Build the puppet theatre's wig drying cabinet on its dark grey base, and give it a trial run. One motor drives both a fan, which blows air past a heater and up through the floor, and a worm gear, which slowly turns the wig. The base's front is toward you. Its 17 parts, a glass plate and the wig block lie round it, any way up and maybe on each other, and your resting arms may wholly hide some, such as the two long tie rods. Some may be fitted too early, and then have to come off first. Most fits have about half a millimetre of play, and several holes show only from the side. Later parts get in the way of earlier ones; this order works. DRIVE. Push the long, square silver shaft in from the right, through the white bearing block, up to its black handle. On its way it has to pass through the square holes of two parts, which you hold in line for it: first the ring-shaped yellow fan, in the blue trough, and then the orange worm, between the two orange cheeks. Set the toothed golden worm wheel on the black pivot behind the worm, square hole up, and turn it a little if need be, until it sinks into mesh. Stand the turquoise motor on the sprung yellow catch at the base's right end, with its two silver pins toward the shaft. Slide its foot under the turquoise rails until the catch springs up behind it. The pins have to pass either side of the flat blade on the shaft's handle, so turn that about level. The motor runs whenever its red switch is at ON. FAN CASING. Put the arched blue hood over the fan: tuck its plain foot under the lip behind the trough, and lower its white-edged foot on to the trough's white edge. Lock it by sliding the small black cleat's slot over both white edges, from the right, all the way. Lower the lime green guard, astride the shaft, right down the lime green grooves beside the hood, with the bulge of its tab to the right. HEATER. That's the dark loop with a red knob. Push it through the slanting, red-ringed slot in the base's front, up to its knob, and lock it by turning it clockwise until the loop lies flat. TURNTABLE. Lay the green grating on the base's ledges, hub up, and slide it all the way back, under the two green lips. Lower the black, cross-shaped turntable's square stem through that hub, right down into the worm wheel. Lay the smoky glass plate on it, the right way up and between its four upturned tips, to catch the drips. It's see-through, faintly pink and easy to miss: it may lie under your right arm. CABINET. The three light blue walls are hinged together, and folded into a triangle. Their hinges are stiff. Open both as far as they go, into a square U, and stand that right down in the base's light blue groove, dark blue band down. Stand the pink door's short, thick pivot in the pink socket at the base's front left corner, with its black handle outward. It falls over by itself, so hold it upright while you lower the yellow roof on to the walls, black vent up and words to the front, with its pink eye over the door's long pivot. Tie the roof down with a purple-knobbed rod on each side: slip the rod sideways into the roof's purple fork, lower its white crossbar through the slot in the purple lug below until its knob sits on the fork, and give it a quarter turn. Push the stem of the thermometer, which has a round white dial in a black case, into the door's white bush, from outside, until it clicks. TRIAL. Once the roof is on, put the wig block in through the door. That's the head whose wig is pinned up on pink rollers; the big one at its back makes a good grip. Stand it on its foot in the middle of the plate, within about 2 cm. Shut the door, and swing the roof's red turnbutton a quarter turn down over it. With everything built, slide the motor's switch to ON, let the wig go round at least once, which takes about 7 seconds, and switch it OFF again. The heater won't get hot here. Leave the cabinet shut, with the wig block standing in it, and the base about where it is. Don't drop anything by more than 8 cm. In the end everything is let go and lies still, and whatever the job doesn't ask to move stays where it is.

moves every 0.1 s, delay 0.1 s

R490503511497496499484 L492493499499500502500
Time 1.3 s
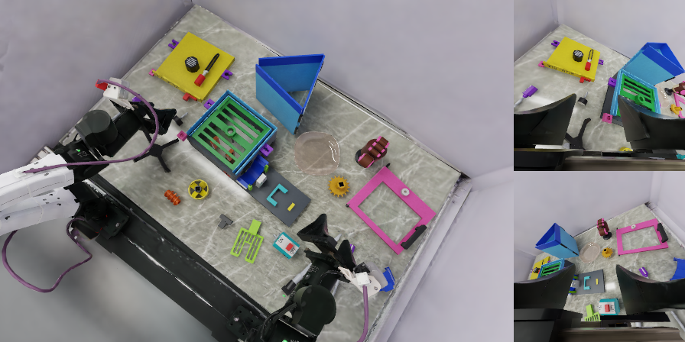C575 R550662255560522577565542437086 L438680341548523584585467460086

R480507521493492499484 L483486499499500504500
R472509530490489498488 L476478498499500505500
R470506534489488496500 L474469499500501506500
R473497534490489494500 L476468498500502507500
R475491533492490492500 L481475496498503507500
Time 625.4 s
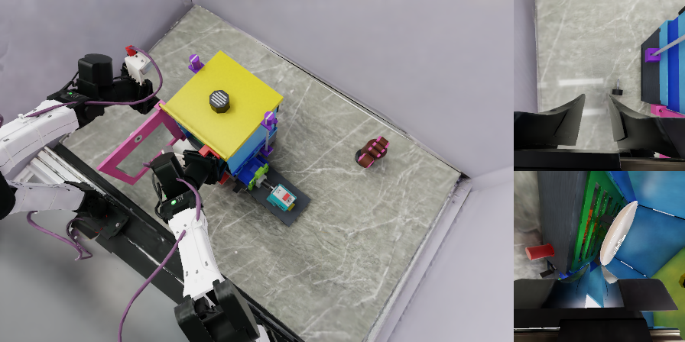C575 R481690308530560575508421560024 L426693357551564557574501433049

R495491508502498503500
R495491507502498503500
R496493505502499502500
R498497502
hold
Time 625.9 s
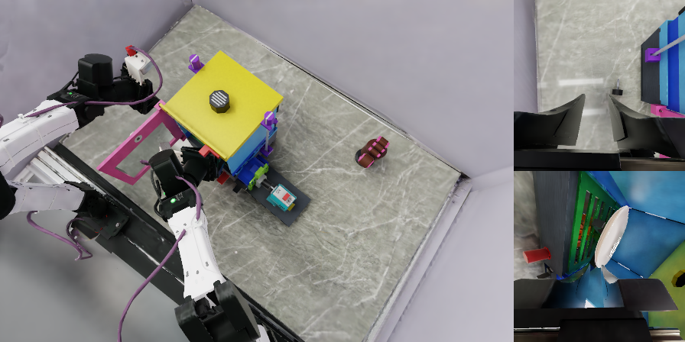C575 R480688310527559576509420559024 L426693357551564557574501433049

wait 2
R501501502
R502502503
R502503505
R502504507
R501504507
R501504507
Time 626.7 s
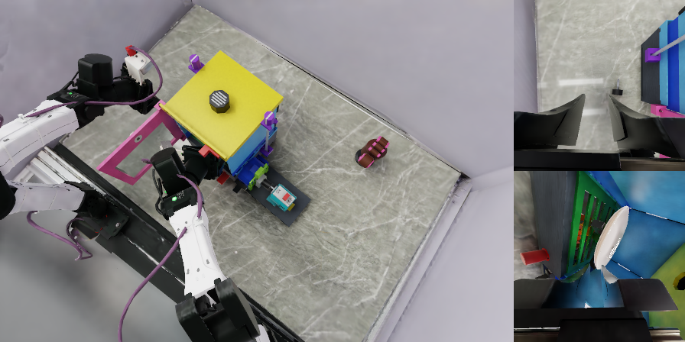C575 R481689311526559576509420559024 L426693357551564557574501433049

R500503505
R500502503
R500501502
hold
hold
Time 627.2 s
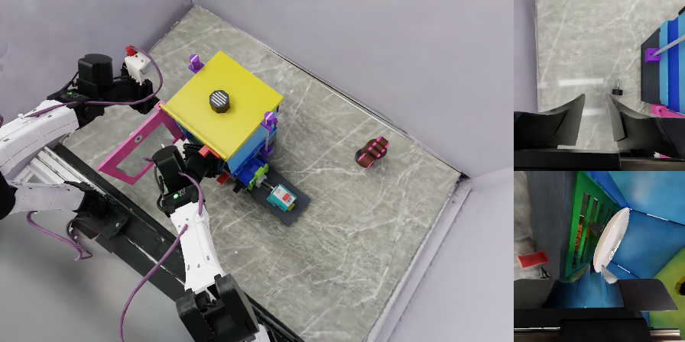C575 R481689313526559576509420559024 L426693357551564557574501433049

R500501501500500500476
R500501501500500500476
R500501501500500500486
hold
hold
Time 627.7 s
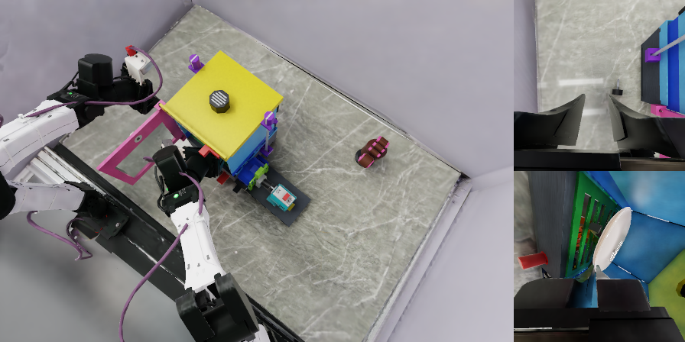C575 R481690313526559576509420559005 L426693357551564557574501433049

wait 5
R500498499
R499497498
R499497498
R498496497
R497497496
R497497495
R498497495
R498497494
R498497494
R498497494
R498497495
R498498494
R499497495
R499497495
R500498496
R501497497
R501498498
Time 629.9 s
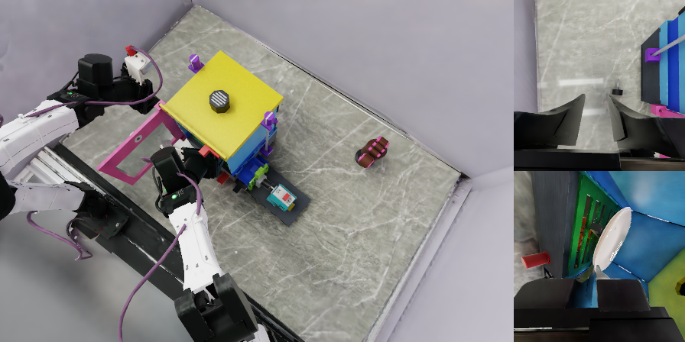C575 R480690312527559576509420559005 L426693357551564557574501433049

R502498498
R502498498
R501498498
R501498499
R501498500
R500498500
R501498500
R500498501
R500498501
R500498501
R500498501
R500498501
R500498501
R500498501
R500498501
R500498501
R499499501
R499500500
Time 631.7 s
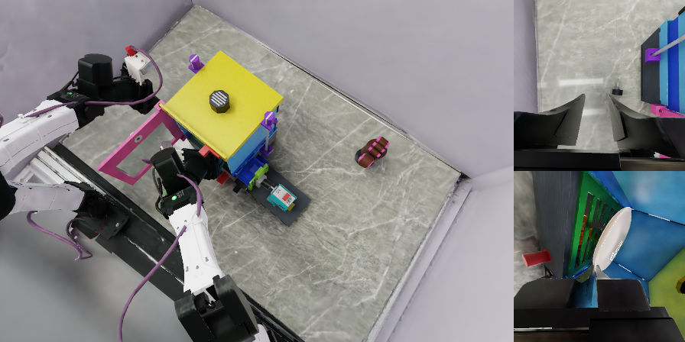C575 R480690311527560576509420559005 L426693357551564557574501433049

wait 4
R499500500500500500524
R499500500500500500524
R499500500500500500521
R497504500
R497507500
R497508500
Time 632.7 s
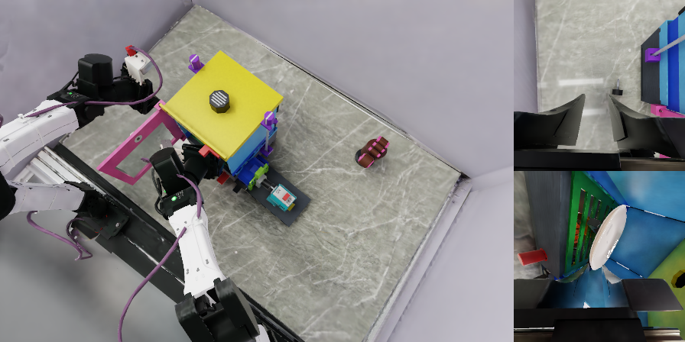C575 R481688311528558577510419558027 L426693357551564557574501433049

R497508500
R498507500
R498507500
R498507500
R498507500
R498505498
R497503495
R497501493
R498500491
R499498489
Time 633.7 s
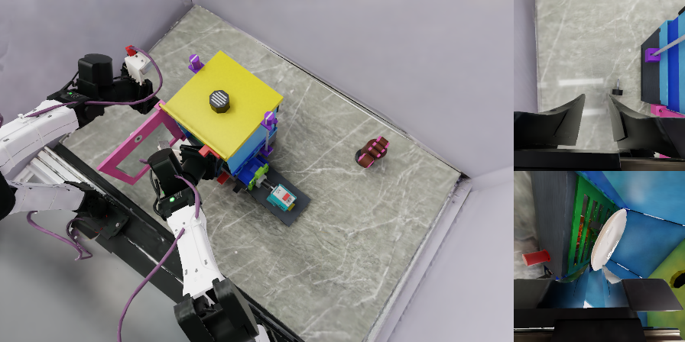C575 R479688311526558577509419558027 L426693357551564557574501433049

R501496488
R502494487
R503492486
R504491487
R506491489
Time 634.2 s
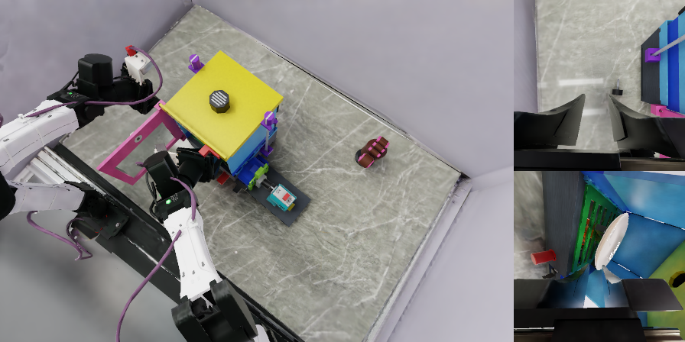C575 R477688309525559576509420559027 L426693357551564557574501433049

R507492491
R508494492
R508494492
R507494492
R507494493
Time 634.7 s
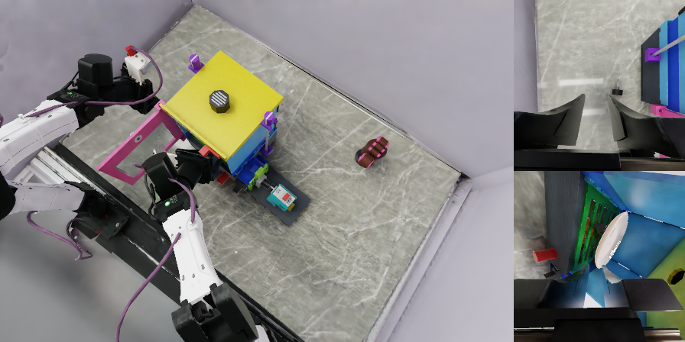C575 R477688308525560576509420560027 L426693357551564557574501433049

R505495496
R503498498
R502501500
R501503500
R501502500
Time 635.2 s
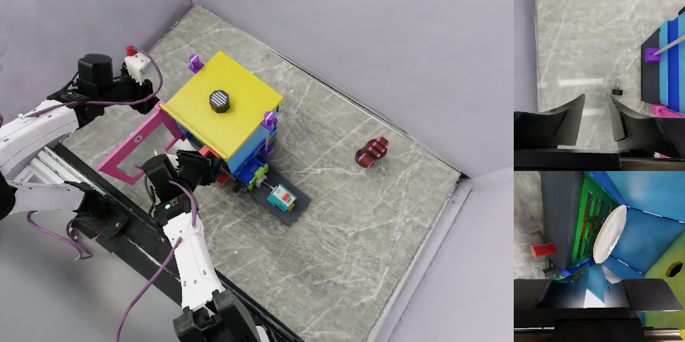C575 R478686307527559576510420559027 L426693357551564557574501433049

R500502500
R500502501
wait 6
R495500491500499500538
R489499481500499500538
R485497471500500501527
R480490465
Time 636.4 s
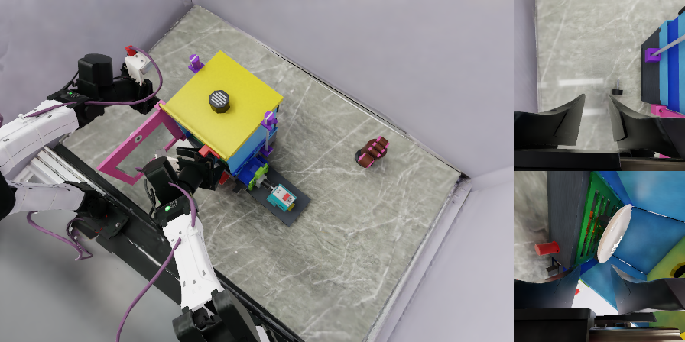C575 R477688304527560575508421560064 L426693357551564557574501433049

R482484463503501502500
R486483461503502502500
R499484459504504503500
R510483457505506505500
R518482459506507506500
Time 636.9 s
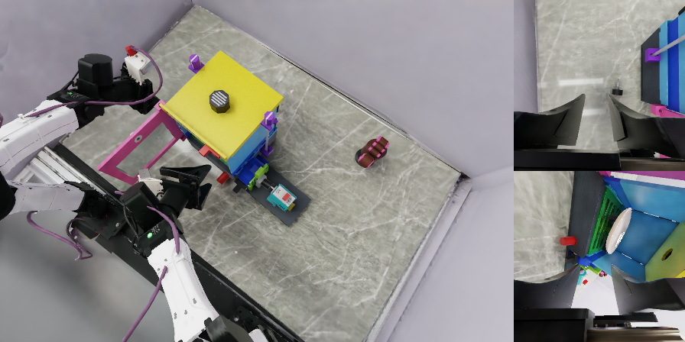C575 R470684290525559577509420559065 L426693357551564557574501433049

R526479463509508508500
R529479467511509510500
R532482468512509511500
R521485481510507509500
R525486489512508511500
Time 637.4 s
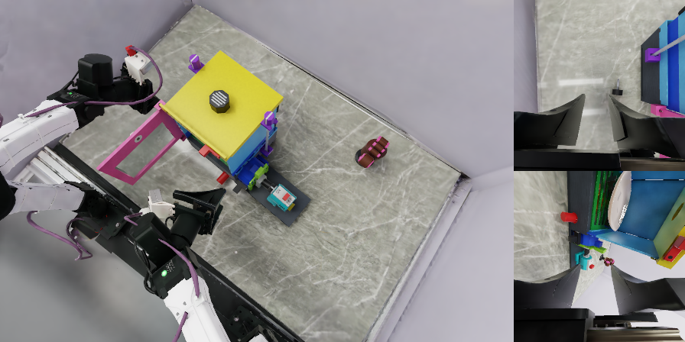C575 R480678275526555579521416551065 L426693357551564557574501433049

R531488495514509513500
R533493495513509512500
R538490500515510514500
R535489506518509516500
R529493508516507515500
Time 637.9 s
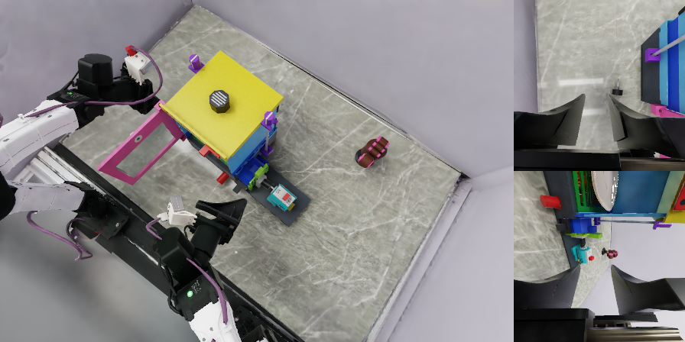C575 R492676270529548583533414538065 L426693357551564557574501433049

R531494509516507516500
R529491512517506517500
R524492512516504515500
R528492511517504516500
R528492512518504516500
